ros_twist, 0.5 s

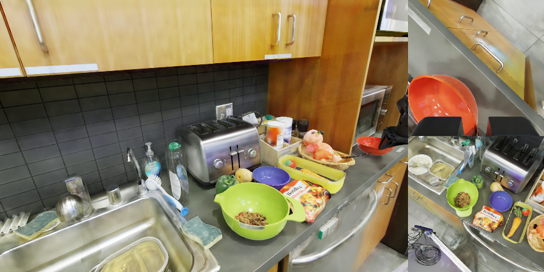R 345 -446 77, 25 -34 -91, -56 71 -42, 4. Camera 79 613 469, 80 -49 -34, -54 -84 -7

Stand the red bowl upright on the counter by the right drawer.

twist: {linear: {x: 0.000, y: 0.000, z: 0.001}, angular: {x: 0.00, y: 0.01, z: 0.01}}
gripper: {position: 0.030}
